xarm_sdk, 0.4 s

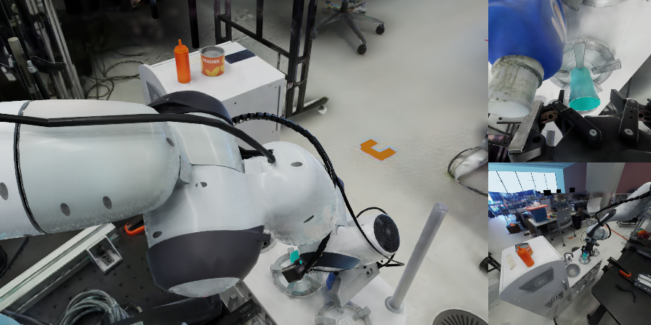R 608 42 63, -10 52 -85, -99 -14 3, 78. Camera 190 -365 924, 40 62 -67, 84 -54 0
arm.set_servo_cartesian([608.1, 42.1, 63.0, 178.0, 31.6, -82.8])
arm.set_gripper_position(748)

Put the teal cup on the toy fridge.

arm.set_servo_cartesian([613.8, 41.6, 53.3, 179.7, 31.0, -82.4])
arm.set_gripper_position(754)
